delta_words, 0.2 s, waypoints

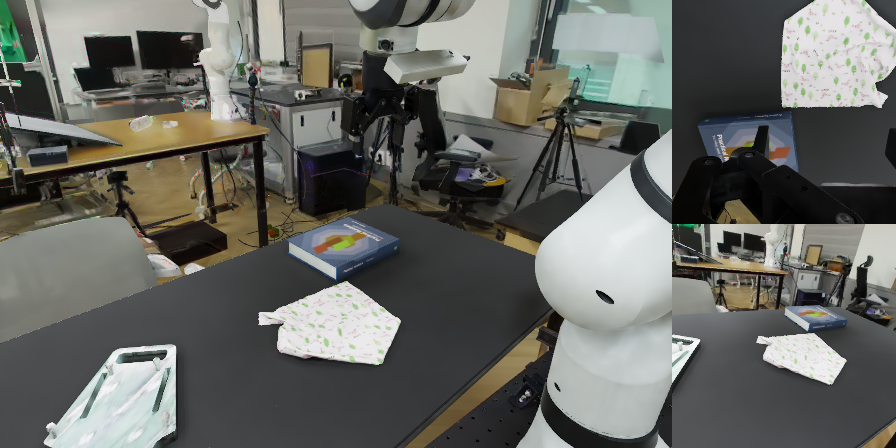R 75 200 770, -3 99 16, -83 7 -56, 86. Camera 580, 0 41 91, 100 0 0

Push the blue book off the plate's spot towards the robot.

R left 30 down 30 away 50 tipaway 2 ccw 4 tipleft 1
